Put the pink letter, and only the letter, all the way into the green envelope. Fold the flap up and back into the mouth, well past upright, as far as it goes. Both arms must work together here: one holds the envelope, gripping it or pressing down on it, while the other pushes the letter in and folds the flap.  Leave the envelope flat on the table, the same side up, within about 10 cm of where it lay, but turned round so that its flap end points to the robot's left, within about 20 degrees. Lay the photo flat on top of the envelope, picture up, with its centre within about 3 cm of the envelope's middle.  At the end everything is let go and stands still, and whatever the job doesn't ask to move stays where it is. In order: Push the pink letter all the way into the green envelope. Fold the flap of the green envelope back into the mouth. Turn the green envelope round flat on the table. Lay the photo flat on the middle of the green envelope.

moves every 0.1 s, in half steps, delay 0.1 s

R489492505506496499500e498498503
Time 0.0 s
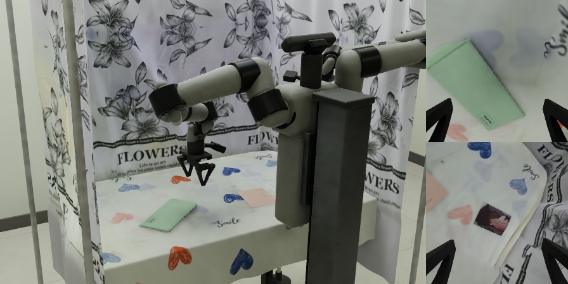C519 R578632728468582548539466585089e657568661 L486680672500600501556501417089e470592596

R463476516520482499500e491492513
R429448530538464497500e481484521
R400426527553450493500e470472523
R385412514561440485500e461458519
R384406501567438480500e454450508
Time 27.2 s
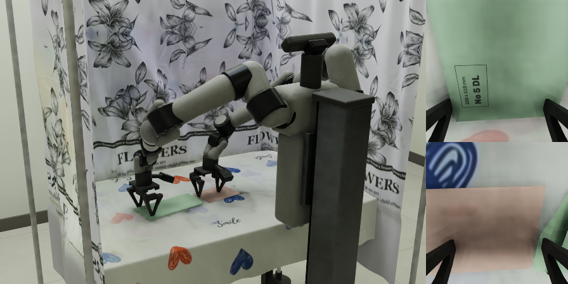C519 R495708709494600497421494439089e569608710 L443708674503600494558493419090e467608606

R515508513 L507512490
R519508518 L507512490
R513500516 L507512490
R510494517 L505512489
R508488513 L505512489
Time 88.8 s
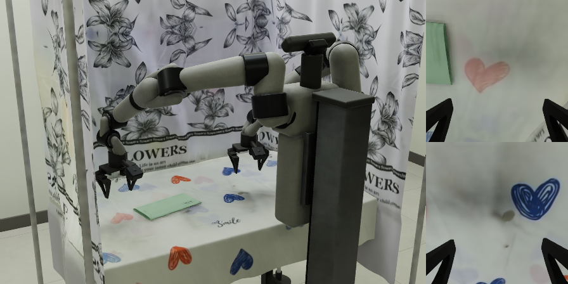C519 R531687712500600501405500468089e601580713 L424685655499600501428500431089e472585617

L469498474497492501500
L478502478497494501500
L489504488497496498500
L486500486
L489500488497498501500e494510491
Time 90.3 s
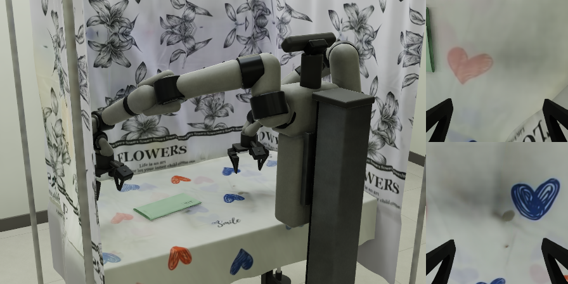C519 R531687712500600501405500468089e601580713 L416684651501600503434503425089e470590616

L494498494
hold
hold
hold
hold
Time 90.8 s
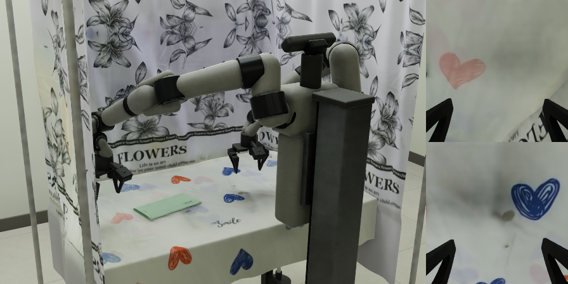C519 R531687712500600501405500468089e601580713 L415684649500600500434500425089e470590616

R512508508502500497500e498498499
R544532535506496492500e495496497
R593556570511492483500e490492493
R635564608517490475500e485488490
R659548629520486470500e482484488
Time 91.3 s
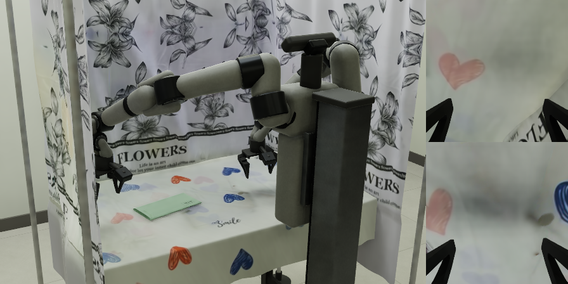C519 R546696721509599505407510466089e601579712 L415684649500600500434500425089e470590616

R667520642520484470500e482482488
R659490636519486472500e485482487
R628472615517488475500e488484489
R572472572510492485500e490488493
R519486529503494495500e492494497
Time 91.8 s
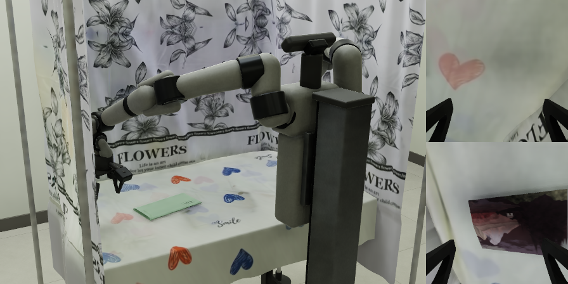C519 R587698751533592522417539461089e598576710 L415684649500600500434500425089e470590616

R492494504
R489498498
R493498500
R494500498
R493500500
R494500501
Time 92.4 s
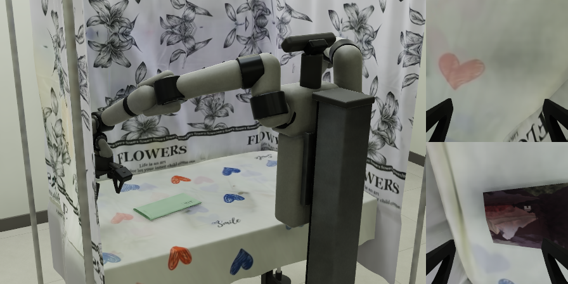C519 R588697754534591523418541460089e597576709 L415684649500600500434500425089e470590616

hold
hold
hold
R500512507500500500460
R503526514498498499460
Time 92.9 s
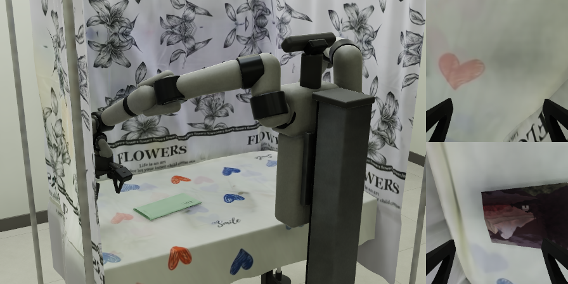C519 R587697754533591524418540459083e597576710 L415684649500600500434500425089e470590616

R505538511498496499460
R504544498496498499467e521540519
R501538498497498501483e529538517
R514526500499502497495
R533522501500504493500
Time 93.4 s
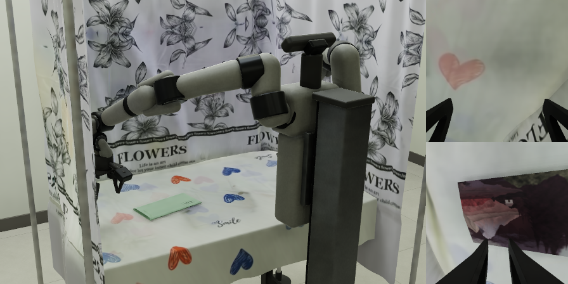C519 R583704756530592524419538455021e598583712 L415684649500600500434500425089e470590616

R516518501
R512514501e529520507
R508514498e534520506
R518516495
R528520490499504494500
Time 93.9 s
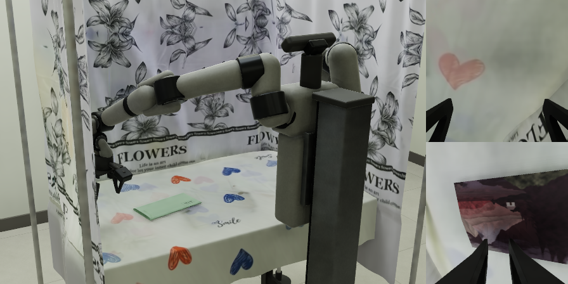C519 R584707757531592524419539456021e602586714 L415684649500600500434500425089e470590616

R516514491
R511510495e518510502
R511508495e518510502
R516510491
R516510491
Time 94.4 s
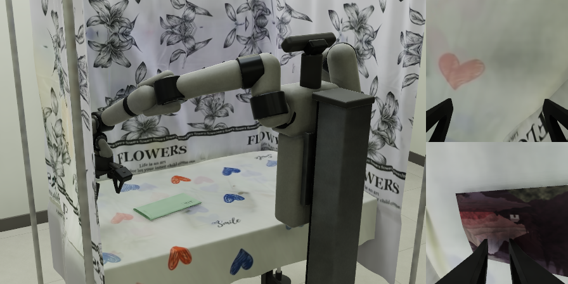C519 R585708757532592524419539457021e604588714 L415684649500600500434500425089e470590616

R516510491
R514508490
R513508492
R513508492
R493508474
R474506456
R456506439
R446508437
R443510438
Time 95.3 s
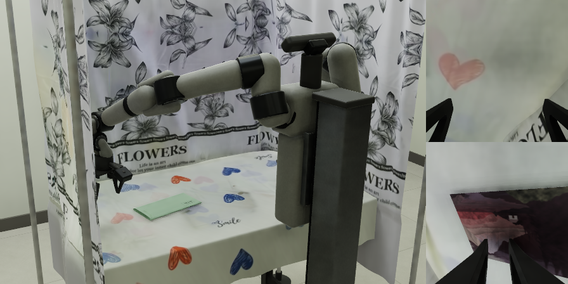C519 R582708751535590525419542459021e604588714 L415684649500600500434500425089e470590616

R440510435e493510503
R436508430488498514500e503508502
R439512430482500524500
R453510437478502526500
R450508435478502526500
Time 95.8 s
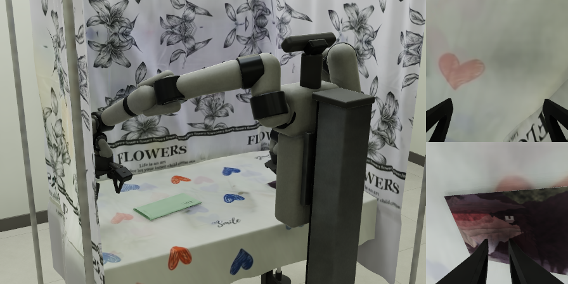C519 R569708739526594521417533455021e603588714 L415684649500600500434500425089e470590616

R447512433481500521500
R447508435487502515500
R447504435492502509500
R443498430492500504500
R446502437
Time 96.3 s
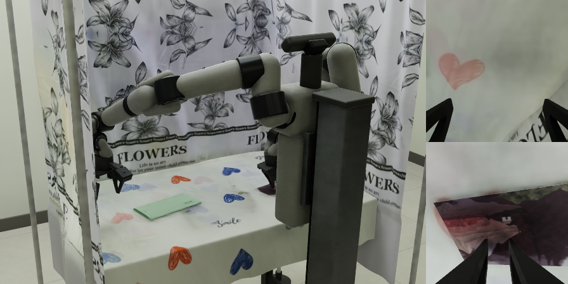C519 R557708726514598512413518454021e603588715 L415684649500600500434500425089e470590616

R448506445
R448506448
R447504443
R451506440
R451506440
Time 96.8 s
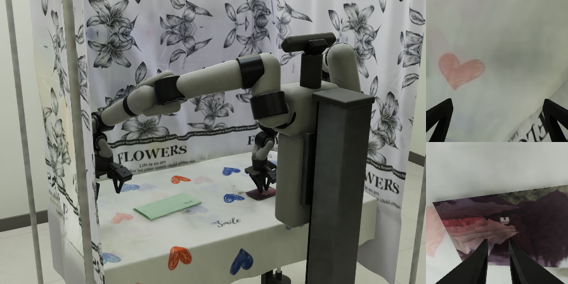C519 R545709716514598512413518454021e597591715 L415684649500600500434500425089e470590616

R450506442
R449506439
R451506440
R454508443
R468512447e465520495
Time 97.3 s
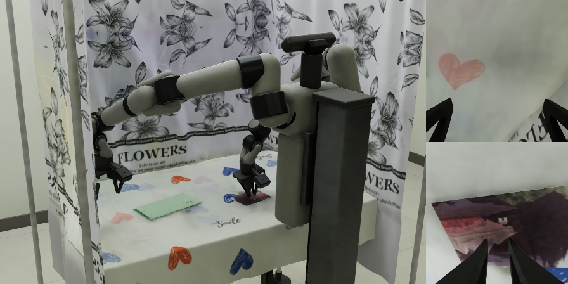C519 R534709706513598513413518454021e589595715 L415684649500600500434500425089e470590616

R456506447
R465510445493500500500e466520494
R455504448e460516492
R478504468
R487502487
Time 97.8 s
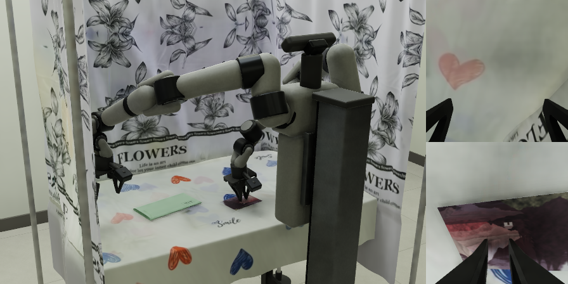C519 R526709697513598511414517452021e583598714 L415684649500600500434500425089e470590616

R488502489
R483500486
R483500486
R485502487
R486502488
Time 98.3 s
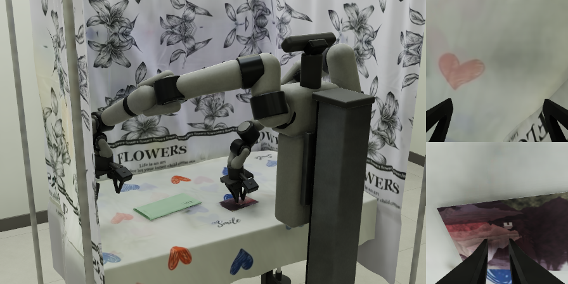C519 R523709695513599511414517452021e580599714 L415684649500600500434500425089e470590616

R486500488
R491500492
R494502494
hold
hold
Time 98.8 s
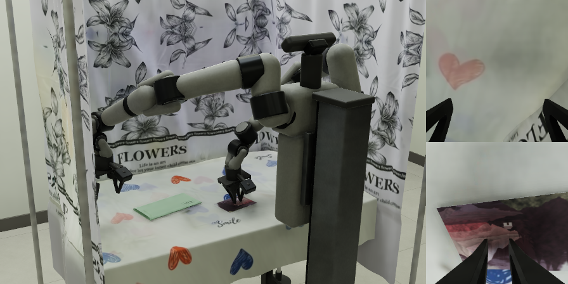C519 R521709693513599511414516452021e578600713 L415684649500600500434500425089e470590616

hold
R500500500500500500500
hold
R500498500
R500496500
R501496503
R501498503
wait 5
R480500487
R464506471
R449508458
R448508453
R451506455
R452504453e459524479
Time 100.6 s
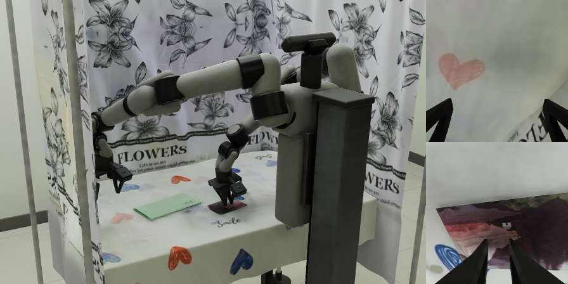C519 R512709688513598512414517452021e572603710 L415684649500600500434500425089e470590616

R439504447
R449504446
R451502455
R451500455
R449500454
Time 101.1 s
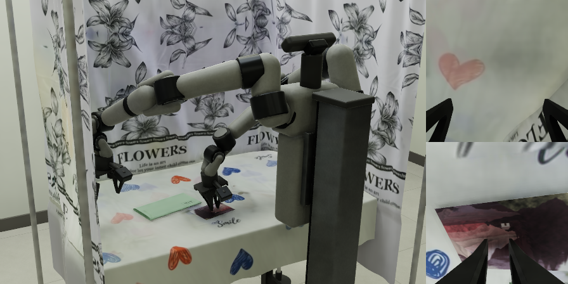C519 R499709678513598512414517452021e562608705 L415684649500600500434500425089e470590616

R448498455
R453500459
R460502463
R469504472
R480504484
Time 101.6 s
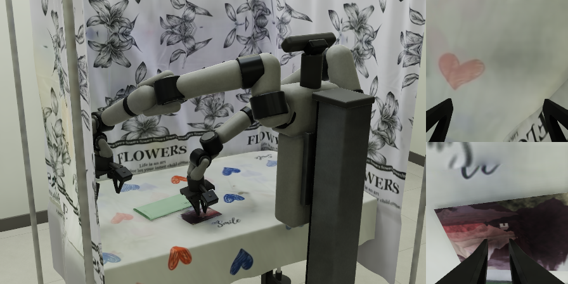C519 R489709669513599511413517453021e554612698 L415684649500600500434500425089e470590616

R485504487
R486502488
R485502487
R486502488
R485502490
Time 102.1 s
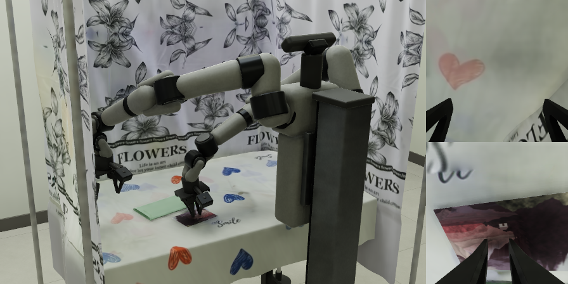C519 R485709666513599511413517453021e551614695 L415684649500600500434500425089e470590616

R485502490
R485502490
R490502493
R495502497
R500502500
